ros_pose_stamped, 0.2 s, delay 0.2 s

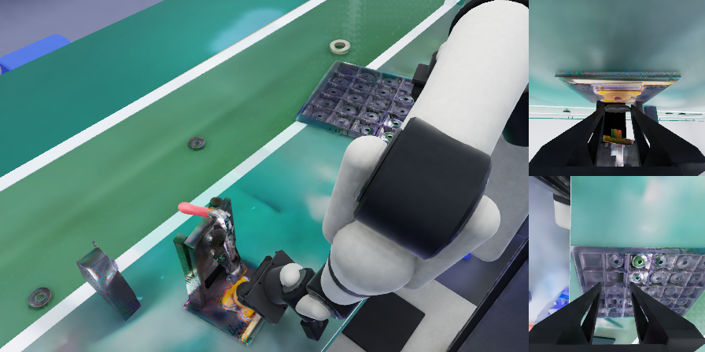R 204 -196 115, 0 1 -100, 96 27 1, 44. L 237 364 43, 62 10 -78, -17 99 -1, 39. Camera -41 650 762, 44 -52 -73, -76 -65 0
right_pose: {position: {x: 0.2041, y: -0.1964, z: 0.1148}, orientation: {x: -0.602, y: -0.798, z: -0.006, w: 0.003}}
right_gripper: {position: 0.0445}
left_pose: {position: {x: 0.2365, y: 0.3643, z: 0.0428}, orientation: {x: -0.080, y: 0.941, z: 0.024, w: 0.329}}
left_gripper: {position: 0.0393}

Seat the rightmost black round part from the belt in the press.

right_pose: {position: {x: 0.2041, y: -0.1964, z: 0.1148}, orientation: {x: -0.602, y: -0.798, z: -0.006, w: 0.002}}
right_gripper: {position: 0.0442}
left_pose: {position: {x: 0.2404, y: 0.3669, z: 0.0387}, orientation: {x: -0.078, y: 0.941, z: 0.028, w: 0.329}}
left_gripper: {position: 0.0282}
